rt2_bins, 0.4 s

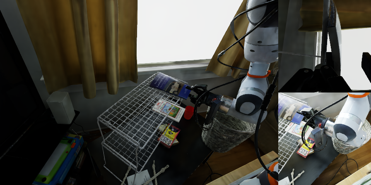R 504 -40 410, 84 54 -6, 5 4 100, 43. Camera 24 455 868, 73 -31 -61, -35 -94 5

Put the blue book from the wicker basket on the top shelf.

0 127 127 128 128 128 128 135
